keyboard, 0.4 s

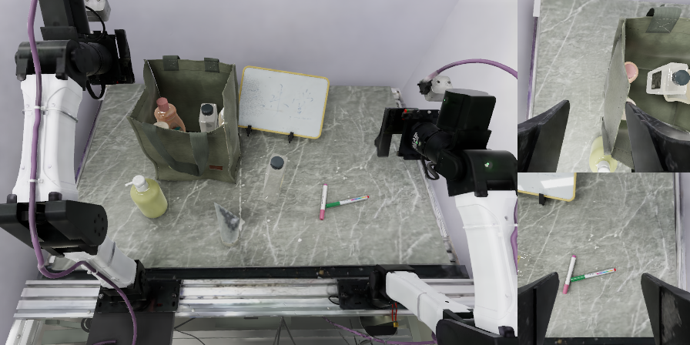R 330 533 410, -3 57 82, 100 0 3, 88. L -306 493 548, -5 61 79, 100 0 7, 61. Camera 852, 3 86 51, 100 -4 0

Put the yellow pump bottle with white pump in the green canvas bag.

R> x1 L> a5 f4 s48 e10 z5
